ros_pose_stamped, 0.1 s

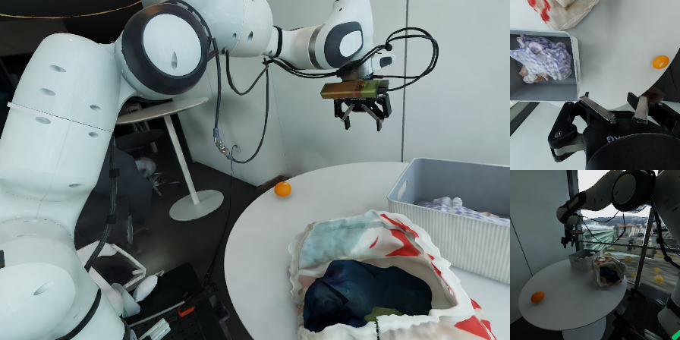R 779 126 305, 20 9 -98, -34 94 2, 88. Camera 188 -392 556, 36 85 -40, 87 -46 -20
pose: {position: {x: 0.7789, y: 0.1261, z: 0.3052}, orientation: {x: -0.170, y: 0.979, z: 0.026, w: 0.105}}
gripper: {position: 0.0880}

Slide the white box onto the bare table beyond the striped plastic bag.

pose: {position: {x: 0.7516, y: 0.1292, z: 0.3192}, orientation: {x: -0.158, y: 0.984, z: 0.012, w: 0.083}}
gripper: {position: 0.0877}
